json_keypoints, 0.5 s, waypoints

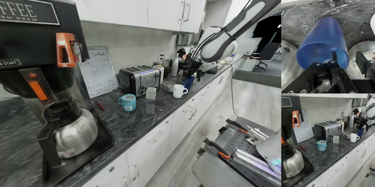R 530 -69 112, 34 -7 -94, 1 100 -8, 38. Camera 130 583 368, 75 -45 -49, -52 -85 -2
{"arm": {"points": [488.7, -60.3, 224.6, 529.7, -98.2, 114.5, 530.2, -40.0, 110.1]}}

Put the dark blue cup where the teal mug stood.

{"arm": {"points": [487.3, -60.5, 211.9, 528.0, -78.8, 100.1, 528.0, -58.6, 98.6]}}
